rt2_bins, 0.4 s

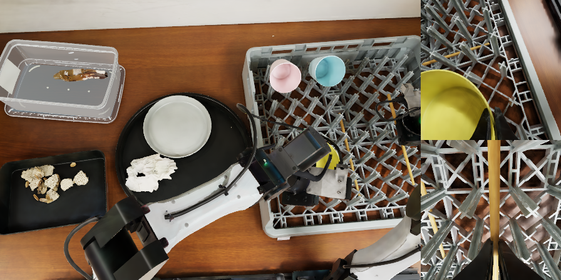R 317 -441 107, 1 1 -100, 1 -100 -1, 6. L 203 -203 153, 0 -65 -76, -97 18 -15, 6. Camera 32 28 894, 36 -1 -93, -4 -100 -1

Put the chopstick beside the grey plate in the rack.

0 128 128 110 129 128 128 255 127 120 122 128 127 123 255
